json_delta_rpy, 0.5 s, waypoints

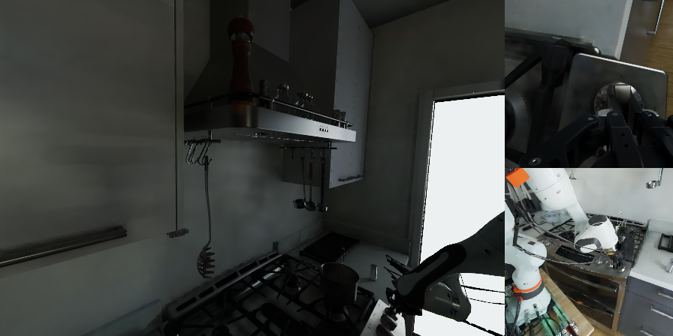R 432 -218 42, 46 -10 -88, -80 -48 -36, 12. Camera -6 688 703, 89 -45 -9, -45 -89 2

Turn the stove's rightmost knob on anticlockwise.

{"arm": {"position": {"x": -2.4, "y": -0.1, "z": -0.3}, "rotation": {"roll": -1.1, "pitch": 0.1, "yaw": 1.2}, "grip": 0.61}}
